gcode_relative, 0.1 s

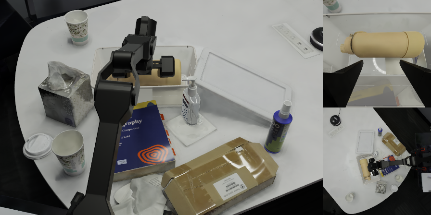R 630 58 107, 52 12 -85, 23 -97 0, 86. Camera -247 -179 922, 67 14 -73, 20 -98 0

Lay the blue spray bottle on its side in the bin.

G91 G1 X-1.0 Y-0.2 Z5.9 A0.1 B-0.6 C0.0 S79.1
